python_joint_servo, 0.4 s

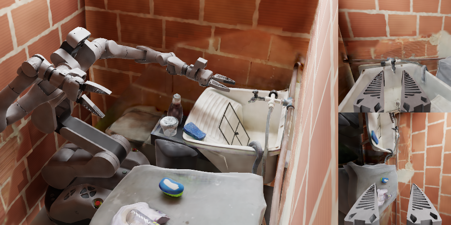R joints -99 -46 124 -167 28 -38 70, 328 -344 292, 94 -2 -35, 35 -3 94, 119. L joints 26 62 21 -123 -72 26 33, 728 223 145, 98 -15 -12, -16 -99 -6, 63. Camera 983 -1406 1088, -28 78 -56, 94 34 0
right.servo_j([-1.736, -0.805, 2.166, -2.923, 0.489, -0.655, 1.222])
right.gripper.move(0.119)
left.servo_j([0.452, 1.077, 0.366, -2.155, -1.250, 0.454, 0.574])
left.gripper.move(0.063)

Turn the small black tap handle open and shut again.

left.servo_j([0.385, 1.025, 0.429, -2.071, -1.179, 0.454, 0.518])
